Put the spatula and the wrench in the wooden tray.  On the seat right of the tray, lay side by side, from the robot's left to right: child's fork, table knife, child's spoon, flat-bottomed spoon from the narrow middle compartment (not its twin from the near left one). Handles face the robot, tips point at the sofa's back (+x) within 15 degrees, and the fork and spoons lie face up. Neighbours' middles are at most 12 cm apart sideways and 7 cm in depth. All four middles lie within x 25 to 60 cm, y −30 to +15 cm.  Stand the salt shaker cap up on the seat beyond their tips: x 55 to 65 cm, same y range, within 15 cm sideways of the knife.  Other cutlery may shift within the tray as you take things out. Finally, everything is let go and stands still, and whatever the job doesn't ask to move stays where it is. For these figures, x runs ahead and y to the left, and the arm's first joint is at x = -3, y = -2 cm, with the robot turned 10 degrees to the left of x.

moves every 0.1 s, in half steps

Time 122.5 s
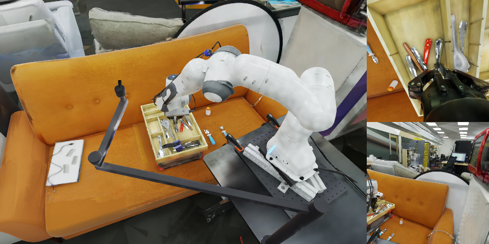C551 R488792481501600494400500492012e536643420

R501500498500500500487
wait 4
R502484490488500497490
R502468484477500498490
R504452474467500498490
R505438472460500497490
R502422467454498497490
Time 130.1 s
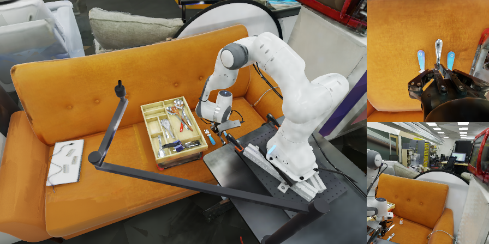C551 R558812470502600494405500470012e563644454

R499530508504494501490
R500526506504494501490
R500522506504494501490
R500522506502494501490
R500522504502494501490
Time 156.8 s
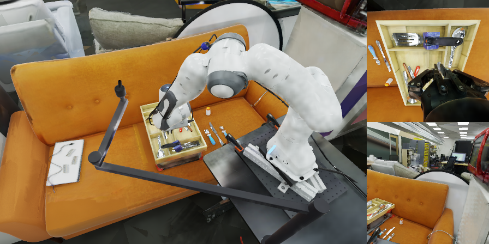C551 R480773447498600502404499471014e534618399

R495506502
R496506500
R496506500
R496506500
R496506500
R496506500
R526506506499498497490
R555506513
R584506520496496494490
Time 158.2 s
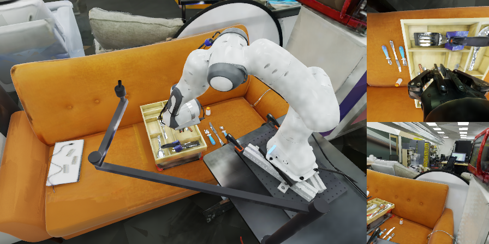C551 R499776452504600502405504470014e536616406

R580476505492496499490
R584476505492496499490
R593478509492496499490
R580478505494496500490
R581478506494496500490
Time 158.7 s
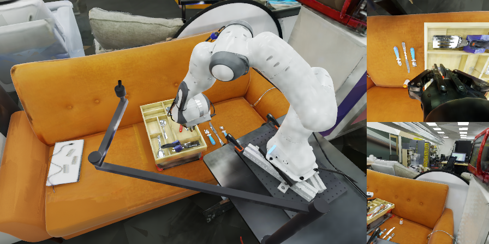C551 R514776456507600500405507468014e539612412

R583476507494496500490
R591478508492496499490
R575478506494498500490
R579478507494498500490
R581478508494498500490e542464546
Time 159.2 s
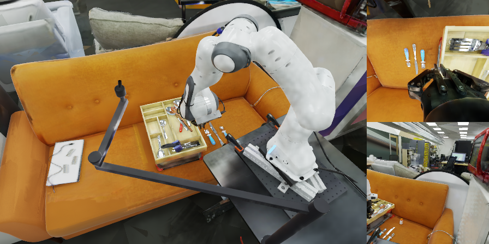C551 R529776458510599498406509467014e543610419

R590478507494496500490e544464552
R575478506494496500490
R580478510494496500490
R582476511494494498490
R590478512494494498490
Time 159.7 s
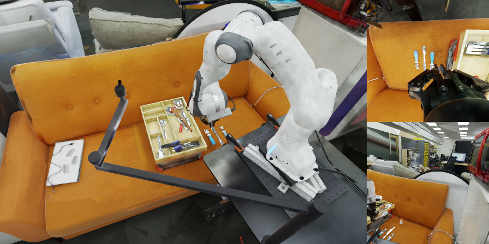C551 R544776461513599497406511466014e548608426

R576478508494494498490
R578480509494494500490
R582480511494494500490
R589482513494494498490
R575482510494496498490
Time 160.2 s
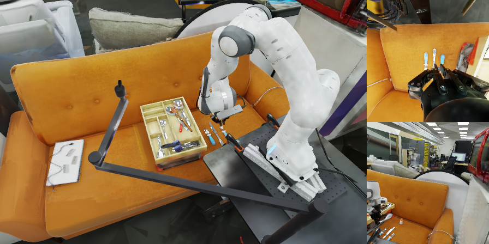C551 R559776464516599495407513465014e553608433

R575492512494494498490
R578504515494494498490
R588516517495494496490
R575518517495494496490
R569538516495494496490
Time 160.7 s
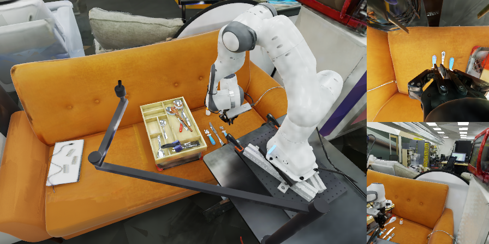C551 R572778466518598492408514463014e558610440

R563556516496494494490
R559574519496494494490
R548568521498494495490e511570543
R543580523497494497490
R540586524497496497490
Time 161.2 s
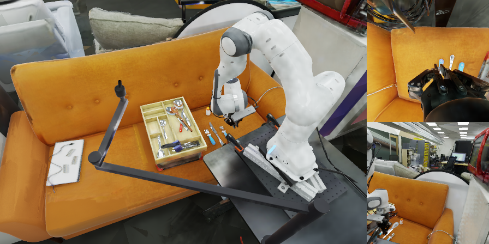C551 R581788467522597490410516460014e560619446

R538594523498498495490
R531582521
R527580519
R522574520499498497490
R521566519
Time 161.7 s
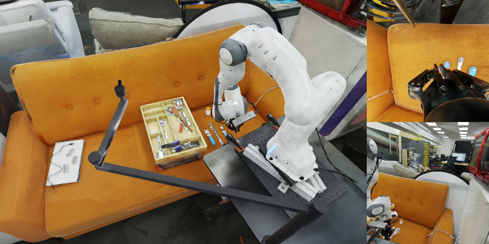C551 R586801469524596489411518458014e560632450

R518558520
R515542517
R513536516
R509532514
R508530512
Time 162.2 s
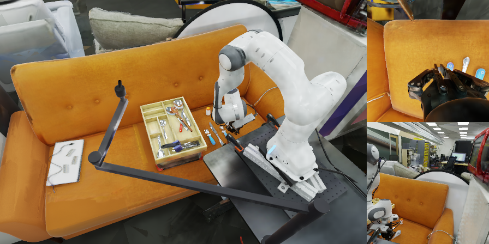C551 R587808470525596489411518458014e561640451

R508528512
R509528510
R509528510
R507526509
R507520509
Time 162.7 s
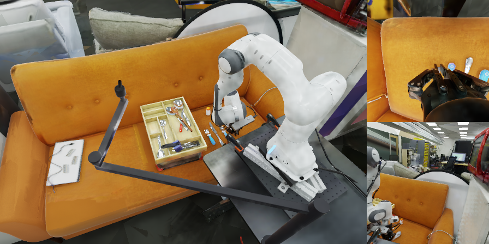C551 R587811470525596489411518458014e561643451

R507514509
R508510507
R508506507
R506506507
R505504504
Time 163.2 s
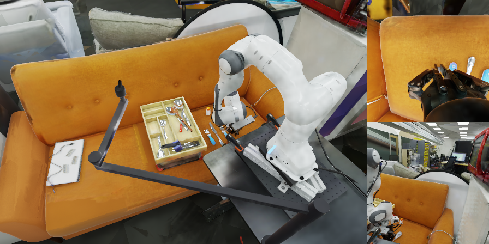C551 R587813471524596489411518459014e561645452

hold
hold
hold
hold
hold
R501498498499498497516
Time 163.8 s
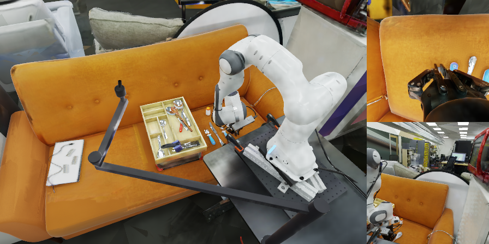C551 R588813471524596489411518459014e562645452

R501498498499498497516
R501498498499498497516
R500498500501498498508
hold
hold
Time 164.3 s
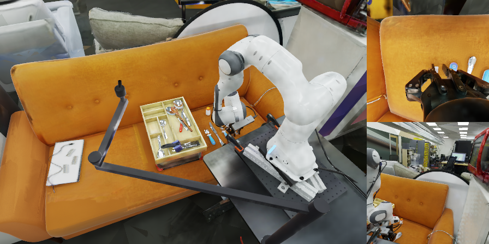C551 R587813471525596489411518458030e561645452

hold
hold
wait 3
R492470503
R486440509
R471402531503504508500
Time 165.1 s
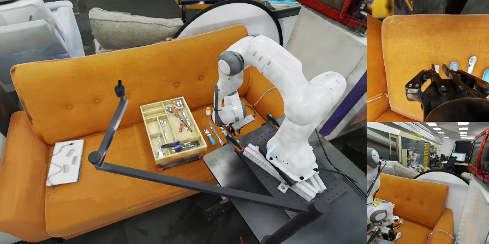C551 R587811473526596491412519457030e561643451

R456370547505508515500
R449350559506510522500
R450340566507510526500
R453338565505510530500
R454340562505510530500
